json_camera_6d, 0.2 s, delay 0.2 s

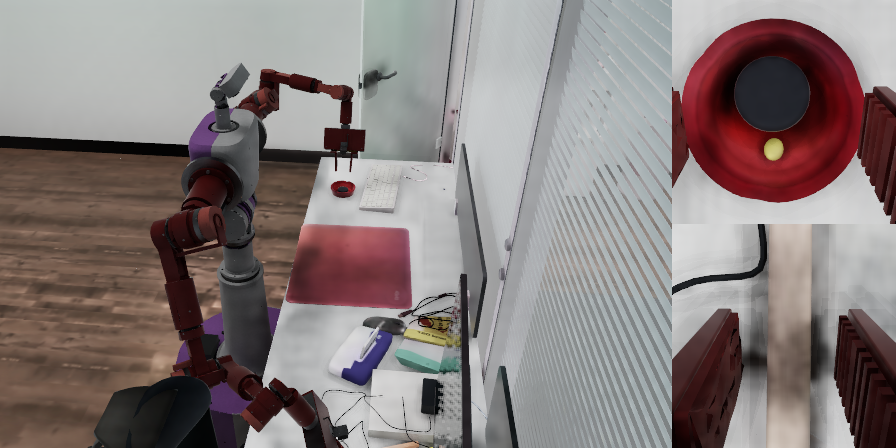R 10 547 1400, 42 69 59, 22 55 -81, 27. L 29 -223 2370, -5 98 21, -99 -7 9, 49. Camera 1264, 0 -83 -56
{"right": {"position": [0.010, 0.547, 1.400], "rotation": [0.879, -0.469, -0.080, 0.219, 0.549, -0.807], "gripper": 0.027}, "left": {"position": [0.029, -0.223, 2.370], "rotation": [-0.099, 0.204, -0.974, -0.994, -0.068, 0.087], "gripper": 0.049}}

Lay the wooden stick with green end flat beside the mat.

{"right": {"position": [0.010, 0.551, 1.403], "rotation": [0.880, -0.468, -0.080, 0.218, 0.548, -0.808], "gripper": 0.003}, "left": {"position": [0.030, -0.224, 2.369], "rotation": [-0.096, 0.206, -0.974, -0.994, -0.066, 0.084], "gripper": 0.048}}
